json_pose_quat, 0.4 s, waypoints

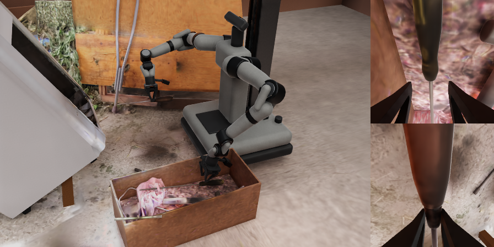R 348 -279 251, 2 35 -94, 10 93 35, 18. L 284 328 148, 28 -6 -96, 1 100 -6, 40. Camera 832 1478 1323, -30 -77 -56, -93 36 0
{"right": {"position": [0.348, -0.279, 0.251], "rotation": [0.002, 0.052, 0.983, 0.177], "gripper": 0.018}, "left": {"position": [0.284, 0.328, 0.148], "rotation": [0.141, 0.000, 0.989, -0.032], "gripper": 0.040}}

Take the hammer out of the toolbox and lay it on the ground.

{"right": {"rotation": [0.002, 0.056, 0.983, 0.174], "gripper": 0.000}, "left": {"position": [0.308, 0.404, 0.183], "rotation": [0.097, 0.049, 0.994, 0.026], "gripper": 0.052}}
